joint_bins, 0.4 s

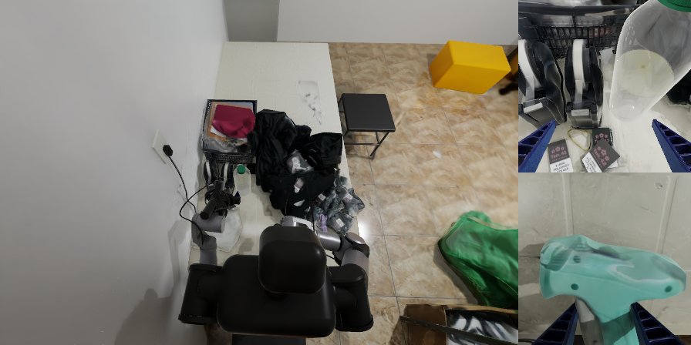R joints -40 -30 57 -126 -45 109 -9, 183 -71 54, 0 0 -100, 5 -100 0, 53. L joints -7 8 8 -136 15 84 93, 431 222 182, 77 -12 -62, -14 -99 2, 103. Camera 8 45 1252, 44 2 -90, 3 -100 0

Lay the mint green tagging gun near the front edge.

110 143 154 156 129 106 142 31 128 128 128 128 128 128 128 255
